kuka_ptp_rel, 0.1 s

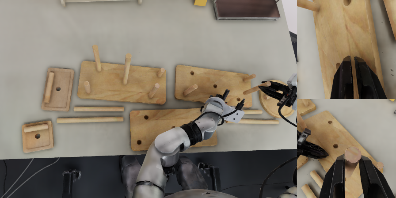R joints -40 -65 3 21 26 32 69, 357 -256 152, 57 58 -58, 74 -67 6, 14. L joints -70 -7 -66 43 13 30 -25, 351 -171 26, 54 -53 -66, -68 19 -71, 3. Camera 146 204 704, 26 -15 -95, 0 -99 16

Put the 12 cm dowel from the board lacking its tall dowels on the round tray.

R: PTP_REL {A1 0.09, A2 -1.06, A3 1.23, A4 -1.18, A5 -1.80, A6 -0.96, A7 -0.31}
R: GRIP(0.0)
L: PTP_REL {A1 -1.10, A2 -0.15, A3 0.36, A4 -0.07, A5 0.42, A6 -0.74, A7 1.02}
L: GRIP(4.6)
